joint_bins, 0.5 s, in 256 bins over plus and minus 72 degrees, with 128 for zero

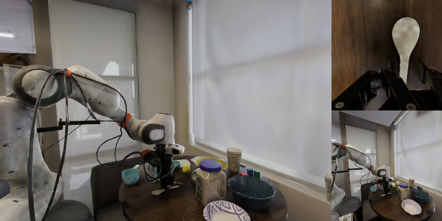R joints -21 -7 33 -135 3 128 7, 473 104 19, -2 0 -100, -6 100 0, 36. Camera 165 -555 427, 44 90 -7, 90 -44 -2

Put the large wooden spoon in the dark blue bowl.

128 128 128 128 128 128 128 106
